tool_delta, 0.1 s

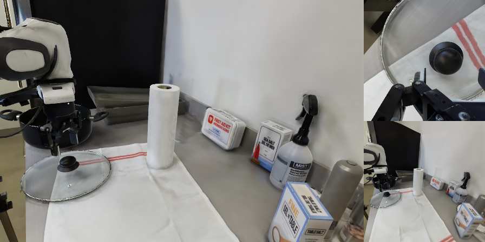R -310 351 548, 2 100 -1, 20 0 98, 71. Camera 448, 4 39 92, 100 -9 0

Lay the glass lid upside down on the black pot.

R501501533500501501499
